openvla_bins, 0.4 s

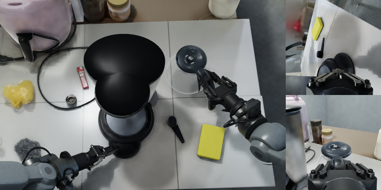R 184 -64 1172, -48 -60 64, 86 -49 18, 29. L -81 168 1218, 73 -21 65, -41 63 66, 0. Camera 1244, 0 -35 -94

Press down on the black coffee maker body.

128 128 128 128 128 128 0 128 131 135 130 128 128 0
